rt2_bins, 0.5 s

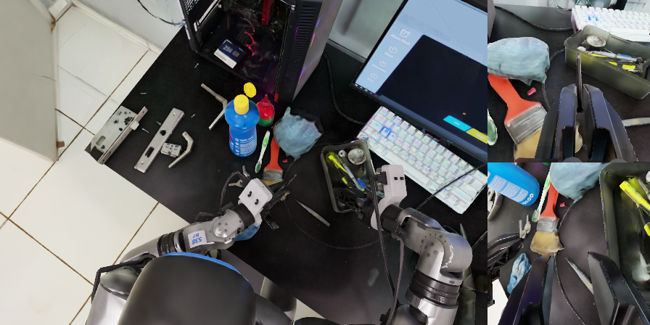R 261 -195 112, 43 65 -63, 27 -75 -60, 25. L 255 -79 83, 71 -65 -26, -64 -76 15, 5. Camera 122 -30 753, 25 7 -97, 19 -98 -2

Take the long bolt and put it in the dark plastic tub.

0 127 146 128 168 118 102 171 132 105 134 119 107 103 255
